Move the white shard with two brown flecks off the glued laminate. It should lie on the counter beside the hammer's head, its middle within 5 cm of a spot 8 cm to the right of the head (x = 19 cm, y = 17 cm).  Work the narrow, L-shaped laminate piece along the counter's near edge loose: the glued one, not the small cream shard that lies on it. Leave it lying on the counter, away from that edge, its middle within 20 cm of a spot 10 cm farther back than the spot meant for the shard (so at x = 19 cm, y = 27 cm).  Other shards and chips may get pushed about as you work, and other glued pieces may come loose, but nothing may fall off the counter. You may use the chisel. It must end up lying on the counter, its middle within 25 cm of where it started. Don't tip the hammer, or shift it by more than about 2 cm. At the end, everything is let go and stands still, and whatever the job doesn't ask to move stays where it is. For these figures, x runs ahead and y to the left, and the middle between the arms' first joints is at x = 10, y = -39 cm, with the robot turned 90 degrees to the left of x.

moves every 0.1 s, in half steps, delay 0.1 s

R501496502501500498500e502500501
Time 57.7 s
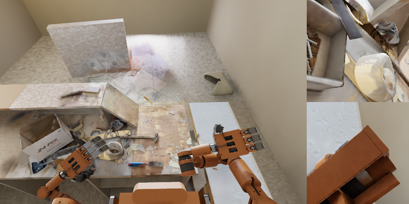C548 R602692364506583555422470554114e598721343 L396757353499594533503467594121e400774274

R510480509501500490500e513500499
R520460518500500479500e525500501
R525442530498498470500e535500500
R523428544498494462500e546500501
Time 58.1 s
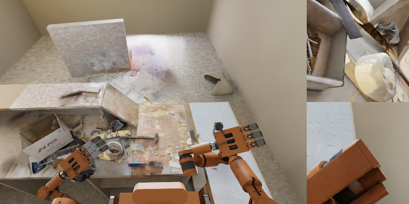C548 R604687367514582555419478554114e601720343 L396757353499594533503467594121e400774274

R516418561496490455500e554498499
R505416576495486451500e561496497
R493420591492478448500e566496494
R479430604490472449500e571494491
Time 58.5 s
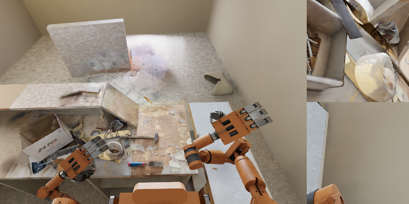C548 R605670381535575556411507546114e612720343 L396757353499594533503467594121e400774274

R463448616487466451500e574490488
R449472621482458453500e575490484
R437498619479452459500e576488480
R431522611476450466500e573486477
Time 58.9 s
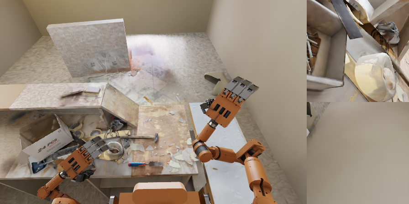C548 R598660402543568560410537523114e625718341 L396757353499594533503467594121e400774274

R426546597473448471500e570486474
R427560579473448480500e566484473
R430570557471450485500e560484471
R435574538472452490500e556484472
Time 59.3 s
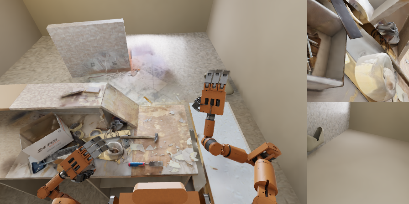C548 R582668423533571562419555480114e640715336 L396757353499594533503467594121e400774274

R443572519473456494500e549484473
R453562505476464497500e540486476
R461550497481470501500e531490480
R473538494485478502500e523492484
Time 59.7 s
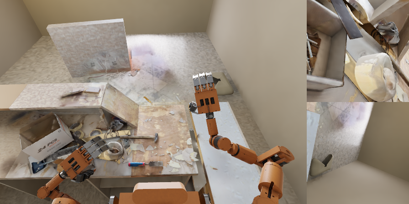C548 R569683428515582555434550444114e650712330 L396757353499594533503467594121e400774274

R485522494492488500500e513496489
R495510496496496499500e505498495
hold
hold
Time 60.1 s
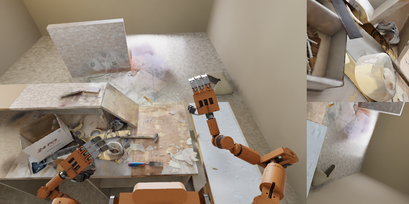C548 R566687427511585551438546436114e653711329 L396757353499594533503467594121e400774274

hold
hold
R492504498498496499500e502498499
R473512492497490495500e504492501
R448526485495480490500e504482501
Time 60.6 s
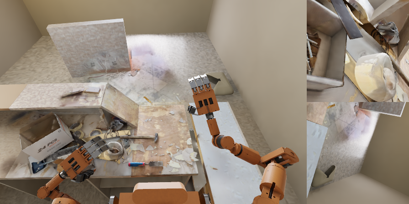C548 R564688426510585551440546435114e653710329 L396757353499594533503467594121e400774274

R426542475490470485500e505472504
R412558460485464479500e507462504
R406572444481458478500e507454504
R408584428477454477500e510448501
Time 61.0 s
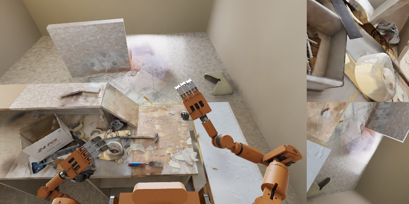C548 R551695421510588547458547422114e654705329 L396757353499594533503467594121e400774274

R419596412474452474500e511444499
R434600396470450475500e512440495
R453600382467450476500e513436491
R476594374465454477500e513436489
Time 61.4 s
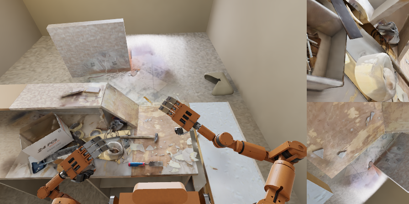C548 R533715403511594533497534406114e657694329 L396757353499594533503467594121e400774274

R497586372464456479500e513436485
R512570370461460483500e514438481
R531554378465464484500e512440479
R539536386468468489500e513444475
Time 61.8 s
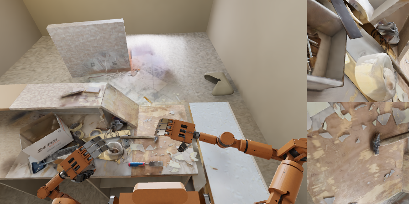C548 R531734375518598510531504405114e659681326 L396757353499594533503467594121e400774274

R538516390462474495500e512450474
R538504405468478497500e509456476
R537496423474484497500e509464477
R530492438480488498500e508470479
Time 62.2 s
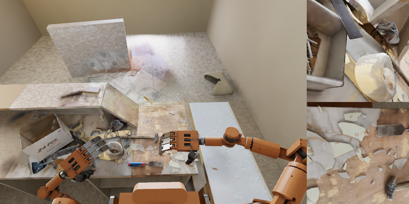C548 R540739351524596489551478416114e662669320 L396757353499594533503467594121e400774274

R522492459487490501500e504478485
R513492475491494502500e502488492
R505496491e501496496
hold
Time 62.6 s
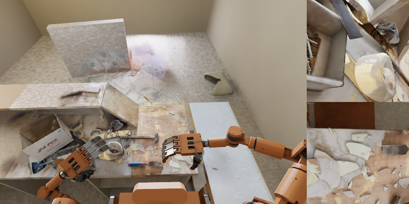C548 R544737343525595483555471422114e663665318 L396757353499594533503467594121e400774274

hold
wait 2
L501496504e495500503
L508490517496504499500e486498506
L516480532490506499500e469496514
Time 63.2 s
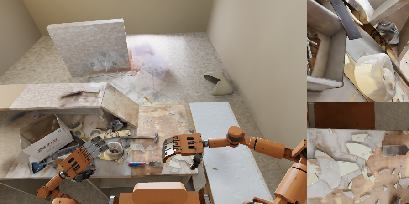C548 R544737343525595482555471422114e663665318 L396756353500594533503467594121e399773275

L525468545485508500500e454494522
L534460556484510499500e442490529
L543456560479510500500e430484534
L551456560476510504500e419476535
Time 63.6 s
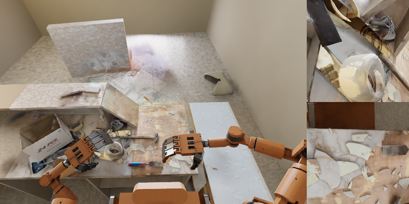C548 R544737343525595482555471422114e663665318 L403750363503598521509479597121e389771279

L558458560475506507500e410468537
L563462556474504509500e407460536
L565470548476500510500e405452535
L562480538476496510500e404444529
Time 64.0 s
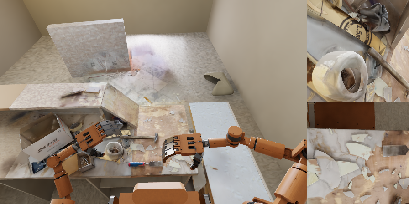C548 R544737343525595482555471422114e663665318 L416742375500600502514498599121e371764287

L558490531478494510500e405434525
L549500524483492510500e409428520
L539508517485488508500e413424513
L528514510487488509500e421422507
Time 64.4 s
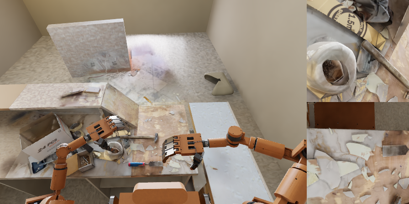C548 R544737343525595482555471422114e663665318 L427740380495599487510514599121e354753291

L517518505491488508500e430424503
L510518503495490505500e440428497
L502518501495490503500e452434494
L499514498495492503500e462446495
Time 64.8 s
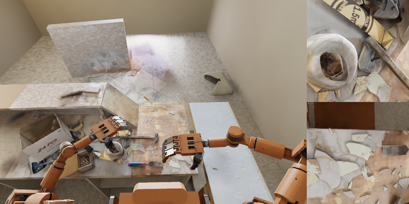C548 R544737343525595482555471422114e663665318 L431744381493597478500522597121e338736292

L496510499497494503500e474460495
L496506499e485476496
Le493490496
hold
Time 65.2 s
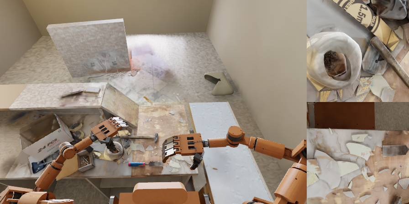C548 R544737343525595482555471422114e663665318 L431746380492597475496525597121e333729291

hold
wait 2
L504500501e501502498
L512502501503500497500e502502501
L522502502505502495500e502504499
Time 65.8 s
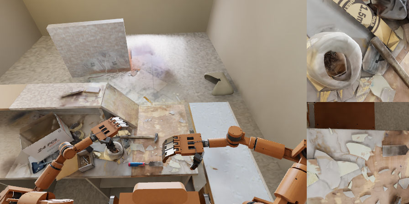C548 R544737343525595482555471422114e663665318 L431746381493597476496524597121e333728291

L533502501506502493500e505506504
L544504500507502491500e507506504
L550504500509502490500e509506507
L555504497512502489500e510506507
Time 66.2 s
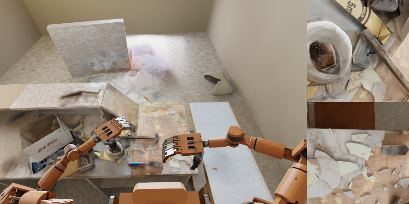C548 R544737343525595482555471422114e663665318 L439747381498598480498520598121e335729292

L560504494512502487500e512506510
L563506491510500486500e513506512
L564506487508498486500e512504516
L561508484512498489500e514504516
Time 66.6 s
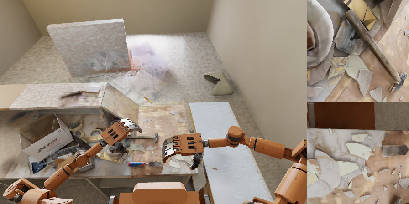C548 R544737343525595482555471422114e663665318 L452748379507599488501512599121e337730294

L554514480512496493500e513500518
L549514474509494492500e513498520
L544516469505492491500e512498522
L537520467507492496500e512496524
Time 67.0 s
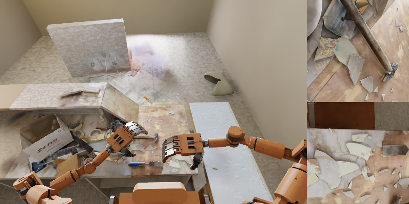C548 R544737343525595482555471422114e663665318 L463751374512599497498504600121e339731298

L527524464507492498500e510494524
L517526463506492500500e510492524
L506528464505490504500e509490526
L498528464507490506500e509490526
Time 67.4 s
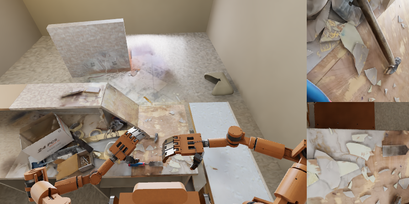C548 R544737343525595482555471422114e663665318 L467757366513599502491499600121e341729303

L492528464504490507500e507488525
L485528466504492507500e507488525
L482526470504492507500e506486523
L478522475505492510500e507490521
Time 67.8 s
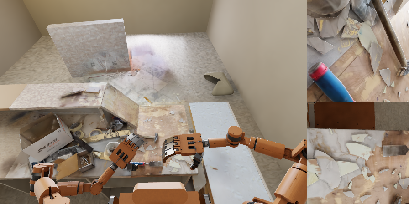C548 R544737343525595482555471422114e663665318 L465762360507600506485495599121e343727307

L479518479504494509500e506490516
L480516484502496507500e502490513
L485510487503496505500e503492511
L491506493e502498507
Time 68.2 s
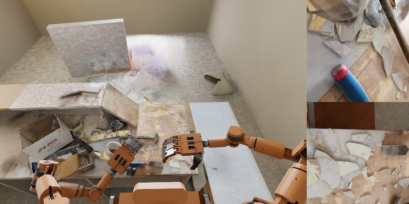C548 R544737343525595482555471422114e663665318 L460767355500600509481491598121e344725311

L497502497e501498502
hold
hold
hold
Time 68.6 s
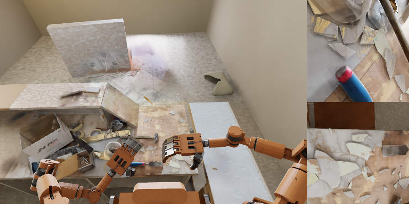C548 R544737343525595482555471422114e663665318 L459767355499599510480490597121e344724311

hold
L500512500500500500460
L500524500500500500460
L500530500500500500483
L500526500500500500472
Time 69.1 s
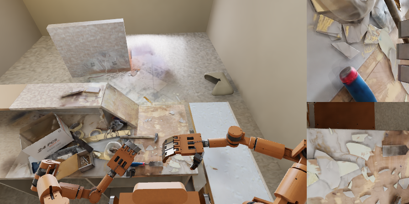C548 R544737343525595482555471422114e663665318 L459770355499599510480490597065e344725311

L498528499499500502506
L500528500e510504509
L501528498e511504512
L502524499500500500492
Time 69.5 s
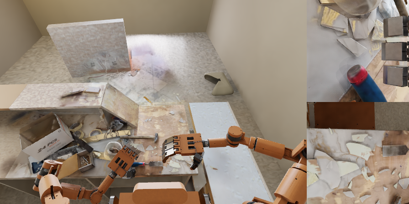C548 R544737343525595482555471422114e663665318 L459776355499599510480490597052e346727312

L500522500500500500493
L500514500500500500471
L498504501502500501468
hold
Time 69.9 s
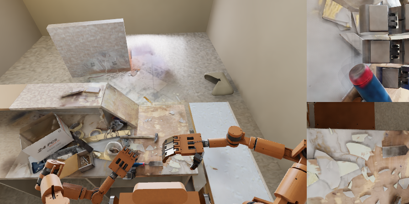C548 R544737343525595482555471422114e663665318 L460778355500599510480490597014e347728313

hold
hold
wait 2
L500488500
L500476500
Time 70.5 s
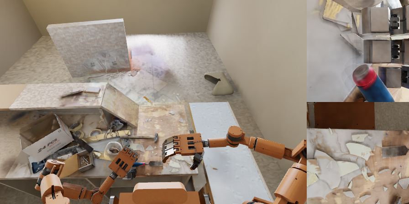C548 R544737343525595482555471422114e663665318 L460779355500599511480490597013e347728313

L493476496494506500500
L486478492489512501500
L481482494491512504500
L481482494493512504500
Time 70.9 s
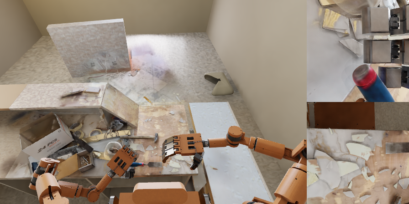C548 R544737343525595482555471422114e663665318 L458775354499600506486494599013e343721312

L481480493491512502500e471438498
L483480495493510502500e475444493
L485480496493512504500
L483478493491514504500
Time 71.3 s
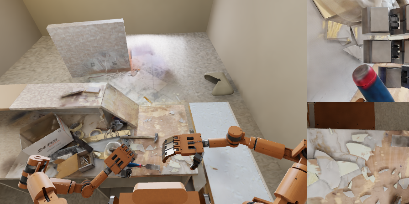C548 R544737343525595482555471422114e663665318 L454771352497600499494500600013e337709311

L482478497493512504500
L489488501497506503500e481486474
L496496501e491506481
hold
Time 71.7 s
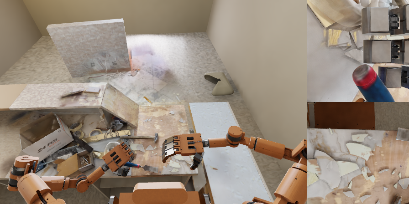C548 R544737343525595482555471422114e663665318 L452768351495600496501505600013e332702307

hold
hold
hold
hold
R502500501500500500466 L503504488500500508500
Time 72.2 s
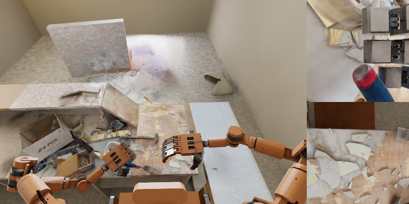C548 R544737343525595482555471422114e663665318 L451768351494600495501505600013e332702307

R500500500498500499466 L504510478500500515500
R500500500500500500508 L507510477499500512500
L506510485499500510500e505528497
L510512488500500508500e507530498
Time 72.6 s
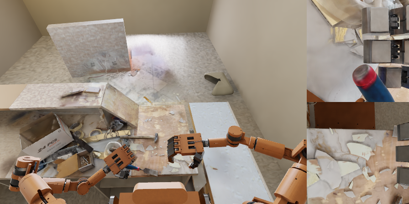C548 R544738344525595482555471422081e663665318 L452770348485599497501504600013e333704308

L513516489
L514520496
L509512498
L511506499
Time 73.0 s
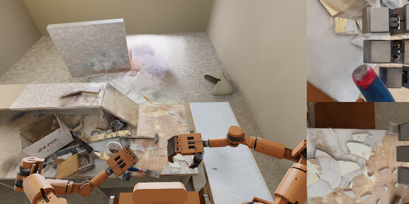C548 R544738344525595482555471422081e663665317 L454772346483598496501505600013e335709308

L515502498
Re496488501 L518502497
Re493488502 L518502497
L515502498
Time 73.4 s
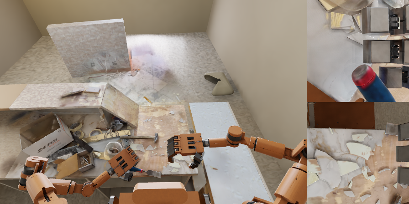C548 R544737343525595482555471422081e663664317 L457773346483598496501504600013e337712311

L513502498
L511502497
L511500497
L512500495
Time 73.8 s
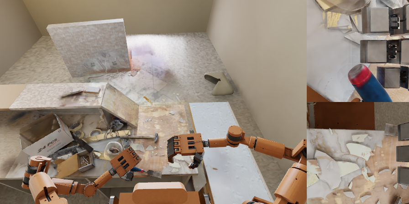C548 R544737343525595482555471422081e662664318 L458774347481598498500502600014e339714312

L514500496
L514500496
L514498494
L516498494
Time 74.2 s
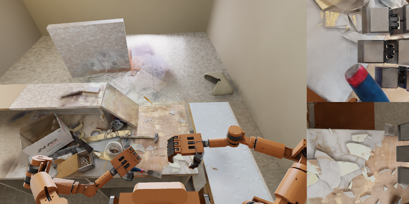C548 R544737343525595482555471422081e662664318 L459774347480598498499501600014e340715313

L512500493
L512500493
L512498493
L512498493
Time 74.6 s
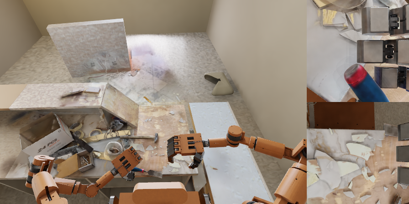C548 R544737343525595482555471422081e662664318 L460774347480598499499501600014e342716314

L512500493
Re496490501 L509500496e511500513
Re493488502 L504500499e511498513
L506498500
